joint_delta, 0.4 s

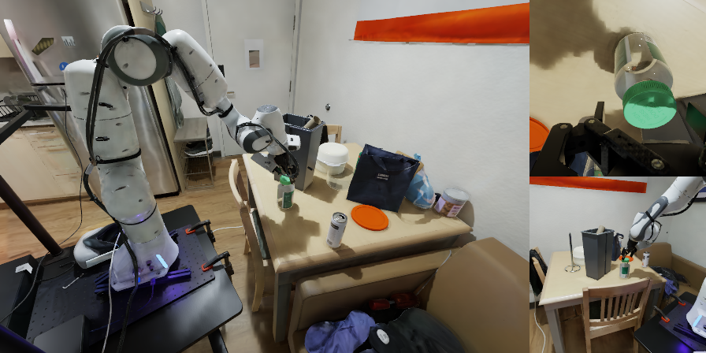R joints 2 6 -3 -139 3 163 -9, 570 -18 165, 30 1 -95, -6 100 0, 87. Camera 68 -614 693, 45 70 -56, 84 -55 0

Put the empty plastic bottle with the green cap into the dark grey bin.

R500530507511516520492500
